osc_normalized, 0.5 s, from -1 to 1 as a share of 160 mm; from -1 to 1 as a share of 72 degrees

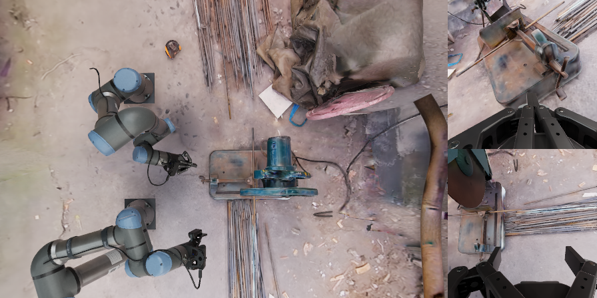R 374 -395 545, 45 -2 -89, -3 -100 1, 87. L 291 -77 170, 78 -19 -59, -42 -87 -27, 0. Camera 502 -28 2009, -3 2 -100, 100 -1 -3

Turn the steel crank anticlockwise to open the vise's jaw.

[0.000, 0.000, 0.000, 0.000, 0.000, 0.000, -1.00, -0.131, -0.197, -0.270, -0.196, -0.043, 0.156, 1.00]
